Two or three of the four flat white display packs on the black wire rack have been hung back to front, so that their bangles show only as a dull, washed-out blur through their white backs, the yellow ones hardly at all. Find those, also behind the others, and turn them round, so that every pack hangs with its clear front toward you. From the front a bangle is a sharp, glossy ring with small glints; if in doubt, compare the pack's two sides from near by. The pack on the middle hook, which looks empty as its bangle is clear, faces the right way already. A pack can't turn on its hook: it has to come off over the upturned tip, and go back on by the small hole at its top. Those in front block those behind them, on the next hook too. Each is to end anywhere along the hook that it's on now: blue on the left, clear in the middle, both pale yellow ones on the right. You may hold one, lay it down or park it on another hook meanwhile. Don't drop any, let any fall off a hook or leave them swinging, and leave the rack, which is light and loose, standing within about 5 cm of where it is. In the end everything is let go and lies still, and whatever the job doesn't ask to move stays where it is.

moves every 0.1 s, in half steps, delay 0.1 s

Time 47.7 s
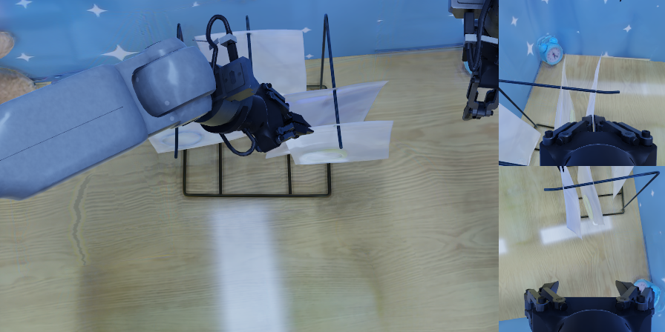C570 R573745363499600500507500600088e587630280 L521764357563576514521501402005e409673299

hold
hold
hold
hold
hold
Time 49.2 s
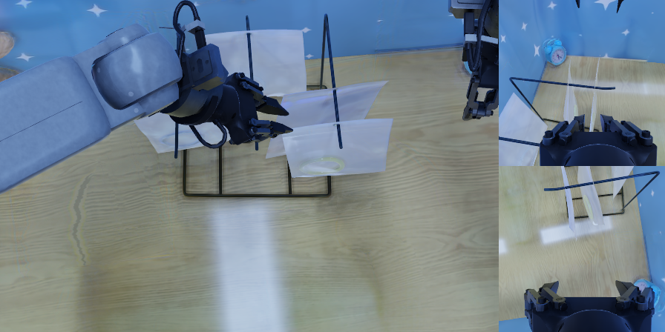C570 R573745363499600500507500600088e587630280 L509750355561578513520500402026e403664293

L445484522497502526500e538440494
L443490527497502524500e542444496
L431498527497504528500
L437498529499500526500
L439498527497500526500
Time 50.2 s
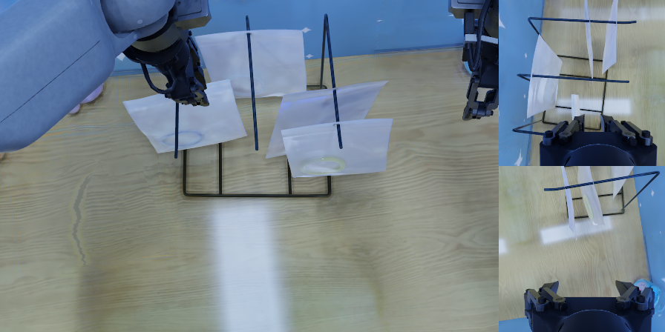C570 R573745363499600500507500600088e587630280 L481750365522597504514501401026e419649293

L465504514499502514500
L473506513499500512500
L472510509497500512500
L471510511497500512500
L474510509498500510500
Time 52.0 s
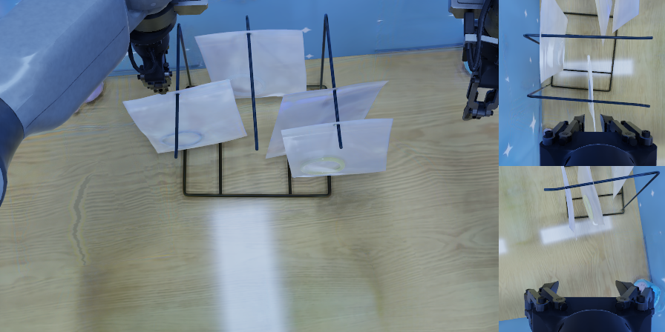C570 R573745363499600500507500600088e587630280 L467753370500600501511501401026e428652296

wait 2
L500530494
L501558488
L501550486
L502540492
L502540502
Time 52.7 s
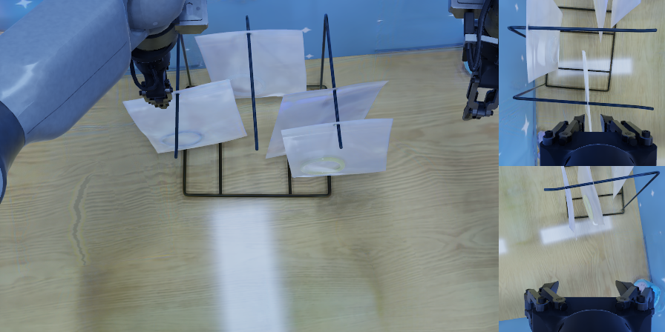C570 R573745363499600500507500600088e587630280 L466762369500600501511501401026e427656298

L502532498498498500481e490530510
L502512498498498500481e492518506
L506496502500498498487
L504496502
L504496502
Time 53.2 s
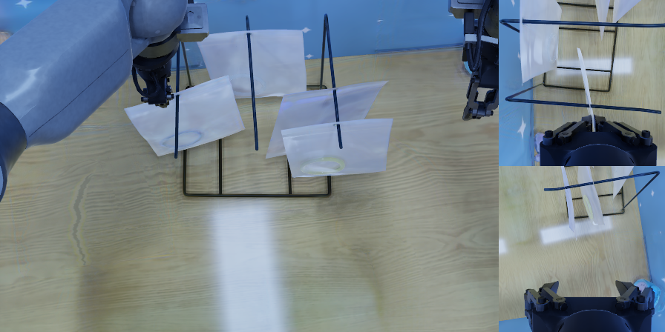C570 R573745363499600500507500600088e587630280 L466767368500600500511500401006e426659299

L504496502
L502496502
L503498488
L501500476
L502504448488502499500
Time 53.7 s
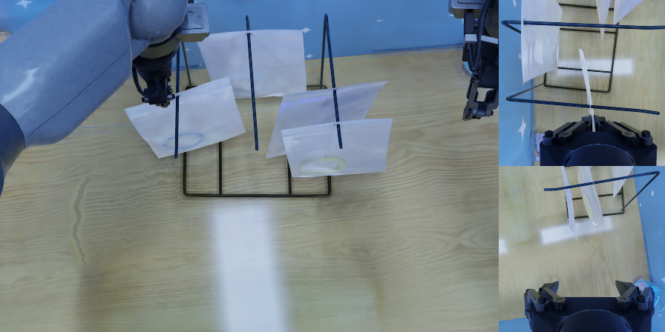C570 R573745363499600500507500600088e587630280 L467767367500600501512501401006e425658299

L503506434476502497500
L500504454482500497500
L498504466486500499500
L498506460484500499500
L498506462484500499500
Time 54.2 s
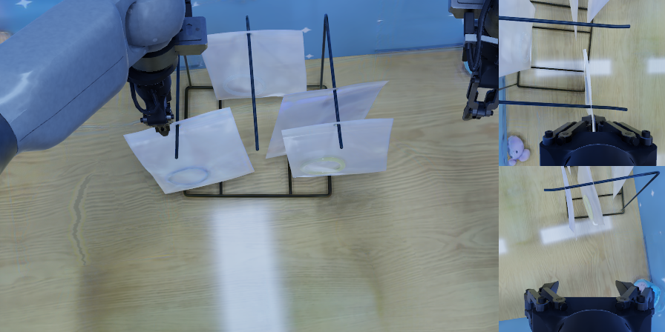C570 R573745363499600500507500600088e587630280 L467767356502599487512487402006e424657298

L499506470488502499500
L499506478492502500500
L499504480490500500500
L499502480488500499500
L499502484488500497500
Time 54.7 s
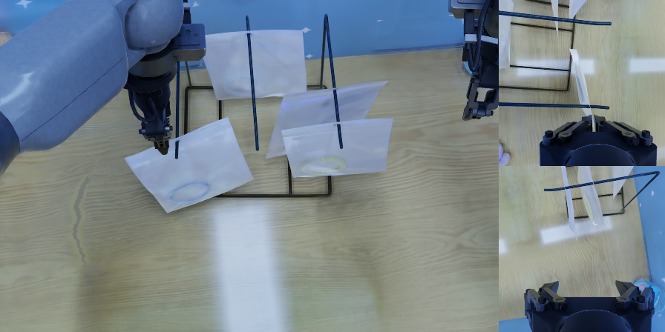C570 R573745363499600500507500600088e587630280 L467767349503597476511476404006e425659299

L501502486488500497500
L499502486488500499500
L498502490492500500500
L498504496496500500495
L498504498498500500495
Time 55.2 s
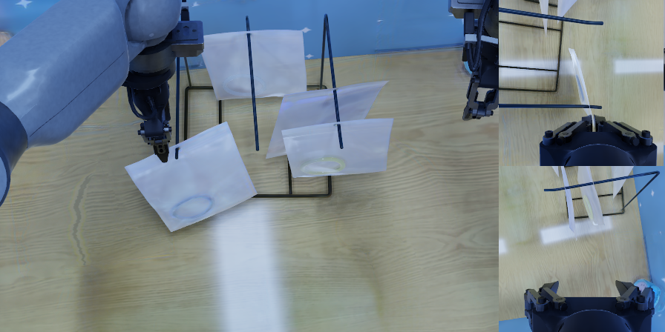C570 R573745363499600500507500600088e587630280 L467767346504595469511469406003e426661300

L500504496
L500504498
L500504498
L500504498
L500504498
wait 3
L500498498
L502492500
L502492496
L502494494
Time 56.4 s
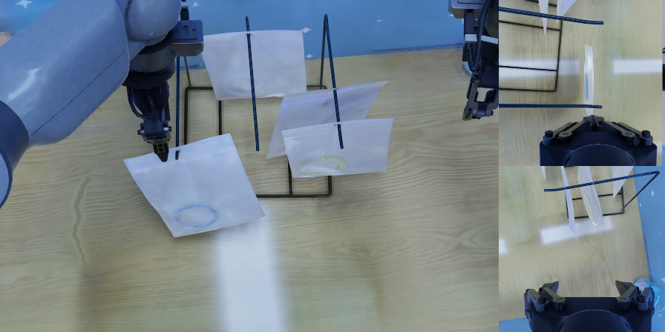C570 R573745363499600500507500600088e587630280 L467767346504595468511468406002e426661300

L500494492
L498492490
L501492488
L503492488
L503492488e500478492
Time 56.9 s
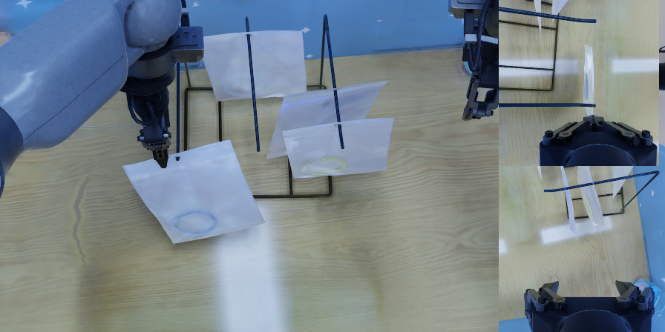C570 R573745363499600500507500600088e587630280 L467766343504595468511468406002e425659299

L501490486e502478492
L496494494
L498494494
L498494492
L499492488
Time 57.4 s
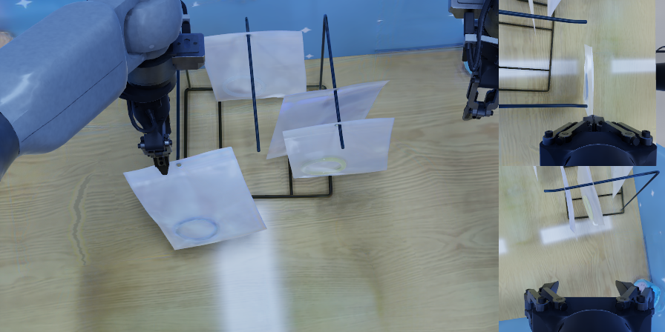C570 R573745363499600500507500600088e587630280 L468765340504595468511468406002e425656298

L500492490
L502494496
L502494500
L500494502
L500496504
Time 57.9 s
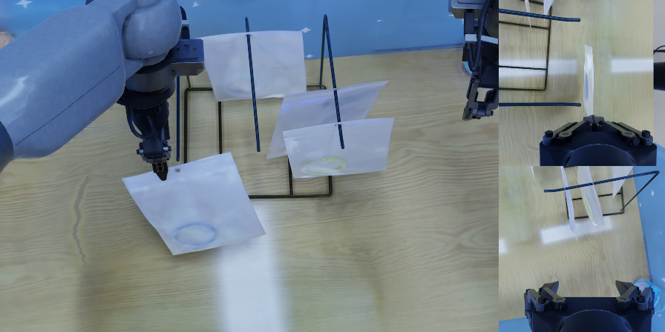C570 R573745363499600500507500600088e587630280 L468765338504595468511467406002e424654297

L502496504
L502496504
L500496502
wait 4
L507502484510510500499
L513502469520518499499
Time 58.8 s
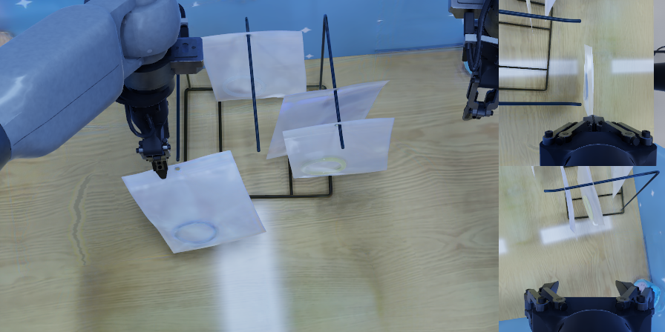C570 R573745363499600500507500600088e587630280 L468764339504595470510470405002e423653296

L516498453520524499499
L514500449520526501499
L514502449520526501499
L516500449520526499499
L514500451522524499499
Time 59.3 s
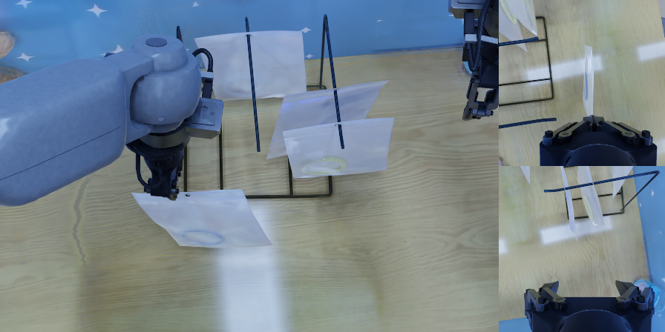C570 R573745363499600500507500600088e587630280 L471764330500599489491489401002e416644290

L514502451522524499499
L508502464510562498499e505468478
L501502482502600500499e507482488
L492500498500610504499
L496502496498608502499
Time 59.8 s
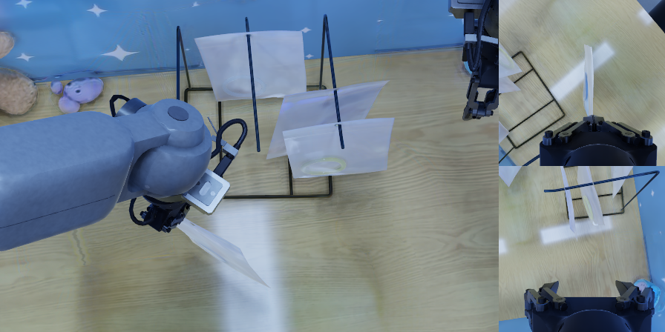C570 R573745363499600500507500600088e587630280 L474764324501600501439502421002e413639285

L496502496500608500499e462530506
L494502496500608500499e444546510
L502504492498608500499
L504502492498610500499
L500500494498610500499e450558510
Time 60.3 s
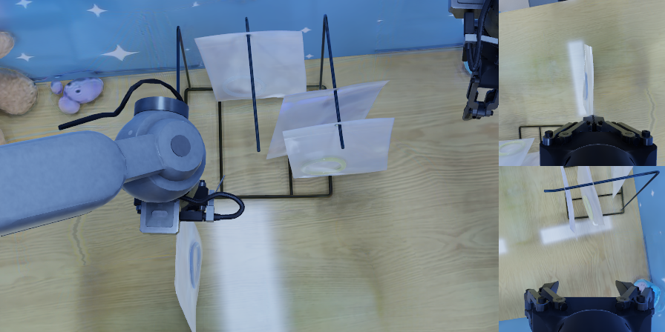C570 R573745363499600500507500600088e587630280 L474764324501600501401501511002e407643285

L500502494498608500499e590406466
L506504494498606498499
L480496497502628508499e628368452
L464498508490612508499e591428476
L465500514476590507499e574472501
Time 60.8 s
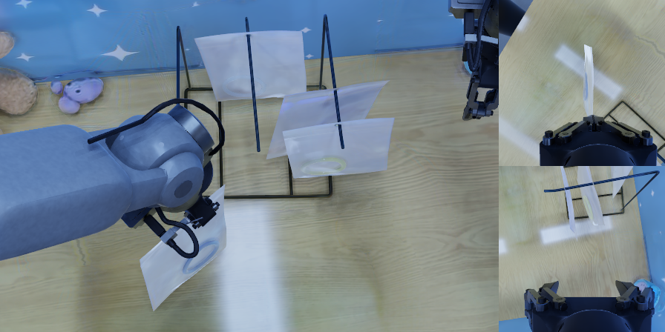C570 R573745363499600500507500600088e587630280 L480765325507600502440503580002e415637284

L469500533470568505499e565504523
L476498549468552503499e560528537
L482498541480528503499e541526530
L492500546486516499499
L502502536486516497499
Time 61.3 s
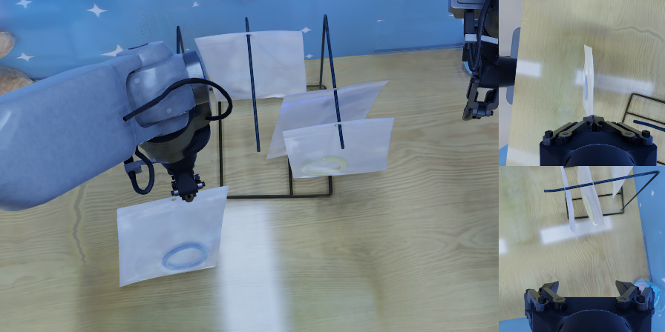C570 R573745363499600500507500600088e587630280 L478764331505598482471519594002e425638287

L502504538488512497499
L501502526494506498499
L499502522496506498499e495528516
L499502516494508500499e493532518
L507502518494506498499
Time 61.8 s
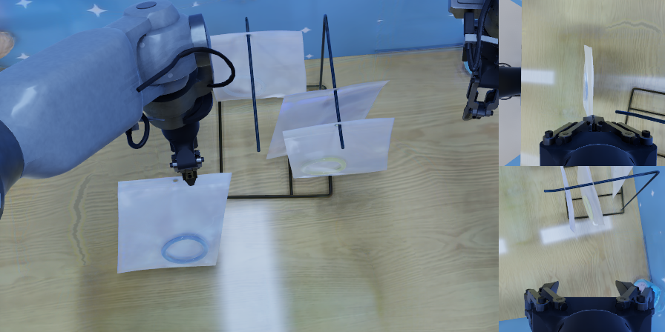C570 R573745363499600500507500600088e587630280 L478764337504596472482528594002e429645293

L507502518494506498499
L505502518494506498499
L505502518494506498499
L503502512
L504502506
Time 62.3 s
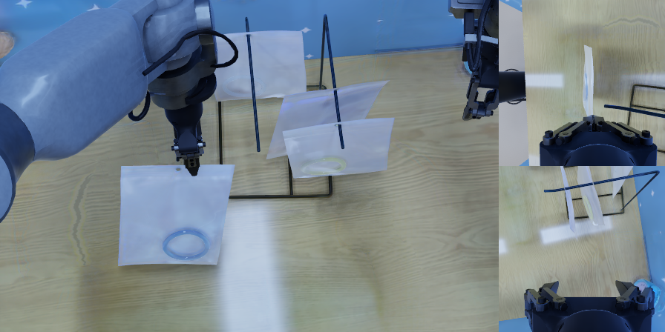C570 R573745363499600500507500600088e587630280 L479764340504594467487533594002e429652296

hold
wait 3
L496502506
L491502512
L491502512
L496504510
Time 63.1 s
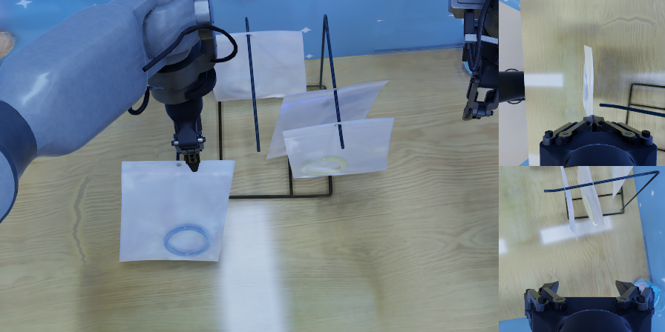C570 R573745363499600500507500600088e587630280 L479765342504594467488533594002e429654297

L498504510
L499504512
L499504514
L499506514
L499504514
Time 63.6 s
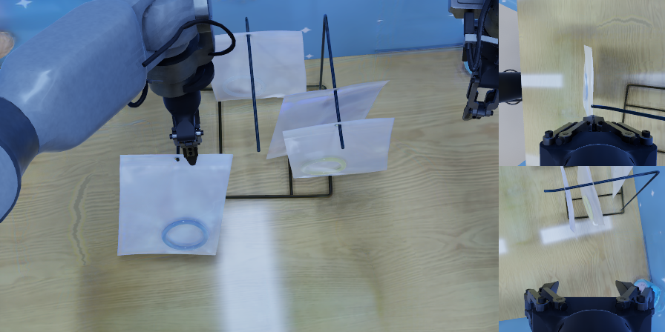C570 R573745363499600500507500600088e587630280 L478766345504594467488533594002e429656298

L499504514
L501504512
L502502506
hold
hold
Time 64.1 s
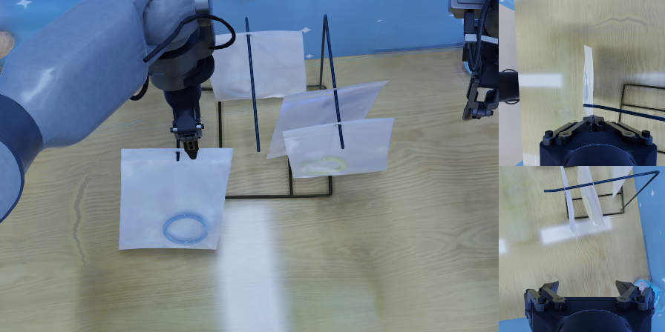C570 R573745363499600500507500600088e587630280 L478766347504594467488533594002e429659299

hold
hold
L500504510512506501514
L499508520524512501506
L499504524530514501500
L499500526530514503500
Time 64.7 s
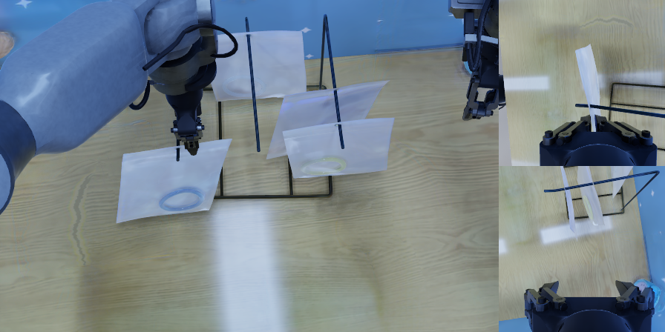C570 R573745363499600500507500600088e587630280 L478768351502598481493519598007e426657298

L499498526528514501500
L501496528528514501500e464492490
L499498518516508501500e470504495
L506498504
hold
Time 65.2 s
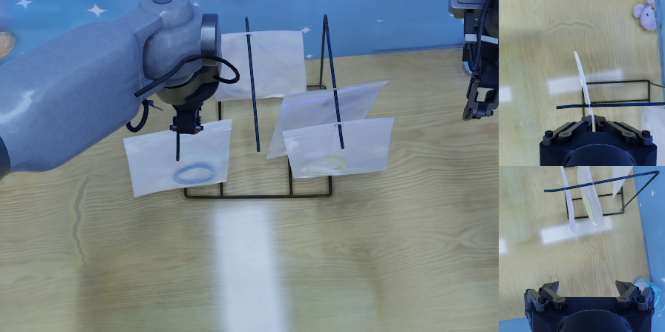C570 R573745363499600500507500600088e587630280 L478767357500600499501501600006e421654296

hold
hold
hold
hold
hold
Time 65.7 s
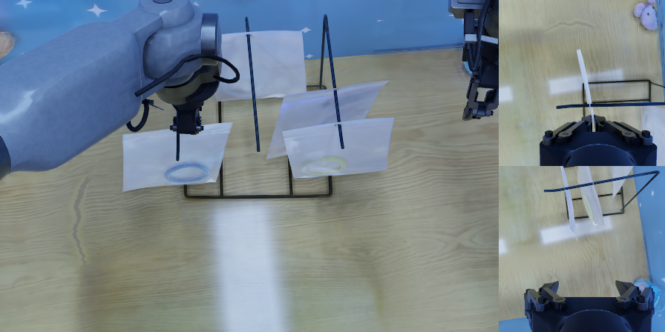C570 R573745363499600500507500600088e587630280 L478767357500600499501501600006e421654296

hold
hold
hold
L500500500502500500508
L500498500502500500508
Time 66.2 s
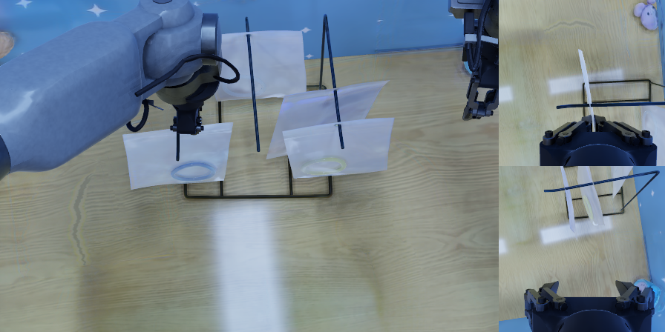C570 R573745363499600500507500600088e587630280 L478767357500600499501501600007e421654296

L498478500500500500520
L500460502500500500516
L500438504502500500510
L502428504
L476438499502500498540
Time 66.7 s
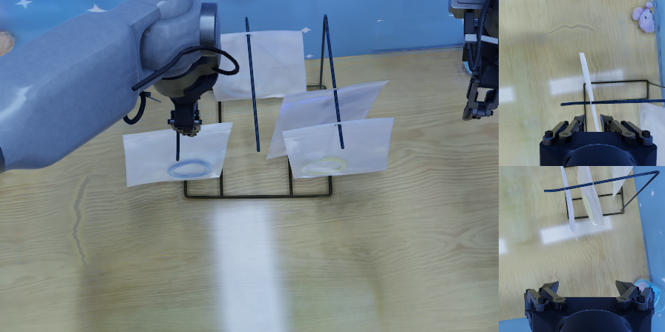C570 R573745363499600500507500600088e587630280 L478757357499600498501502600026e420649293

L450454492502500498540e451476472
L444470488500500500540
L449482484500500500534
L439488483500500500523
L435492485500500500512
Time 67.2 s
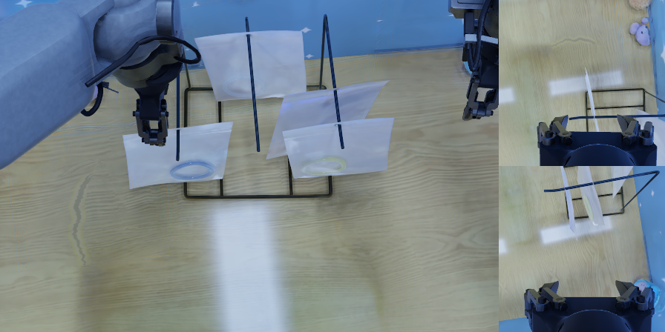C570 R573745363499600500507500600088e587630280 L466750355500600499501501600081e412644288

L437496483
L437498481
L439498485
L464498490
L472498491
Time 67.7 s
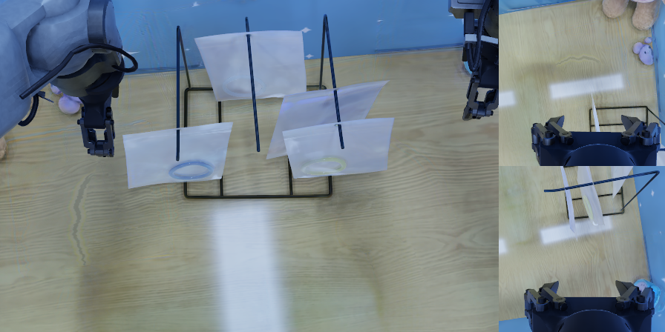C570 R573745363499600500507500600088e587630280 L451749352500600499501501600088e401642281

L470500491
L466500492
L474500493e495490488
L480498493e498488490
L484498495
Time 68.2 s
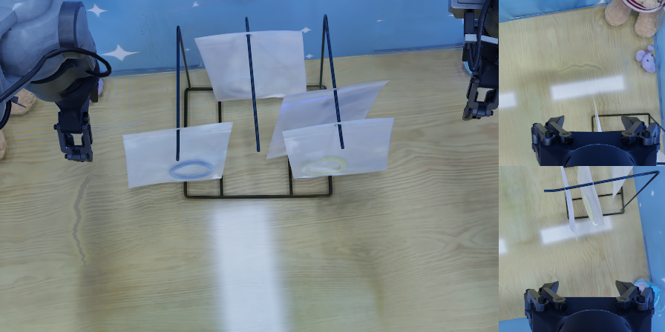C570 R573745363499600500507500600088e587630280 L444748350500600499502501600088e397641278

L486500495
L484500497
L484500497
L488500497
L494500498
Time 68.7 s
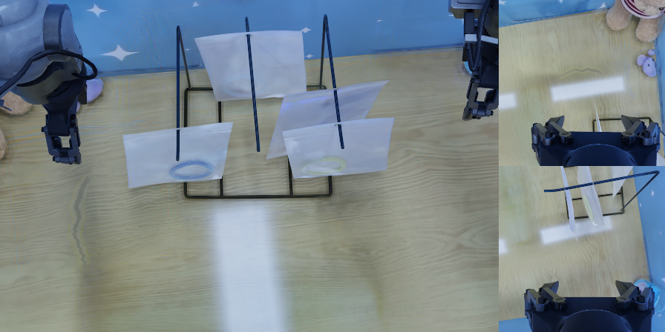C570 R573745363499600500507500600088e587630280 L441748349500600499501501600088e396640277

hold
hold
hold
hold
hold
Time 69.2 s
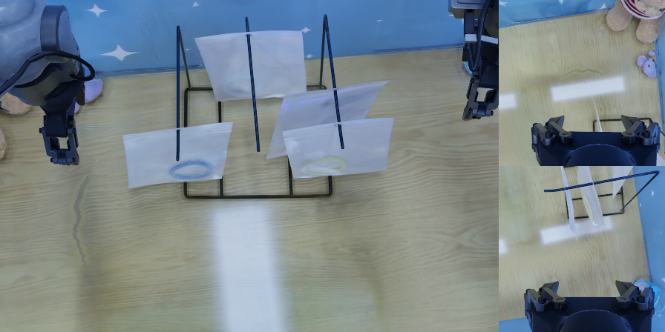C570 R573745363499600500507500600088e587630280 L441748349500600499501501600088e396640276

hold
hold
hold
hold
hold
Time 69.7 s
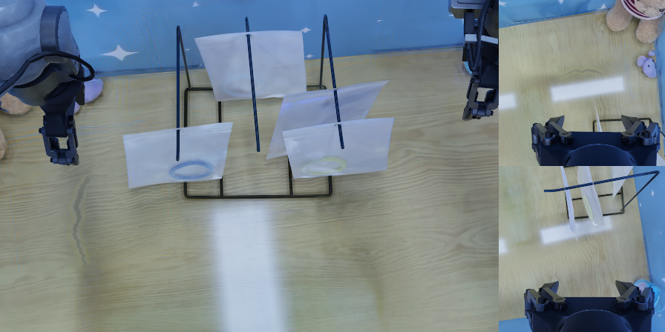C570 R573745363499600500507500600088e587630280 L441748349500600499501501600088e396640276

hold
hold
hold
hold
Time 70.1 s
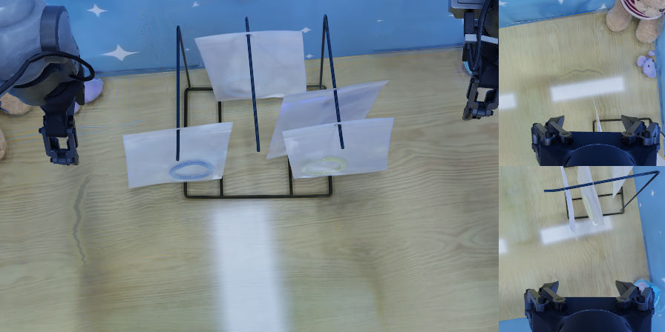C570 R573745363499600500507500600088e587630280 L441748349500600499501501600088e396640276

hold
hold
hold
hold
hold
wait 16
done
